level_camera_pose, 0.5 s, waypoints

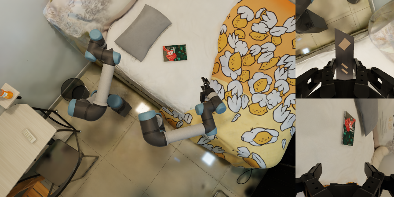R 422 1444 358, -24 57 78, -17 -82 55, 85. L -329 1418 585, 0 100 -1, -51 1 86, 35. Camera 1558, 0 99 16, 100 0 0
R606861339476557578483418555085 L418854396500600499449501586035

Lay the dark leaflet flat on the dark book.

R606861339475557578483418555085 L471862410500600500469500595000
